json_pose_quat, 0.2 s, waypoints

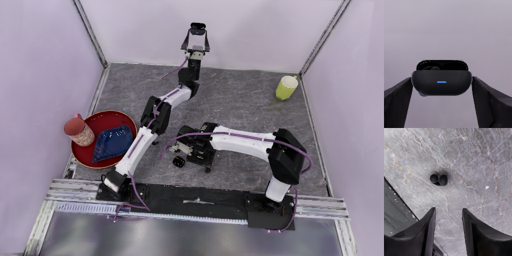R 136 -46 74, 8 3 -100, 97 -24 7, 31. L 633 33 316, 63 -5 77, -4 -100 -3, 68. Camera -191 6 919, 50 3 -87, 7 -100 1
{"right": {"position": [0.136, -0.046, 0.074], "rotation": [0.012, 0.787, 0.615, 0.043], "gripper": 0.031}, "left": {"position": [0.633, 0.033, 0.316], "rotation": [0.012, 0.337, -0.020, 0.941], "gripper": 0.068}}

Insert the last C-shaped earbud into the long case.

{"right": {"position": [0.121, -0.050, 0.043], "rotation": [-0.002, 0.789, 0.615, 0.006], "gripper": 0.030}, "left": {"position": [0.615, 0.033, 0.344], "rotation": [-0.061, 0.351, 0.024, 0.934], "gripper": 0.027}}
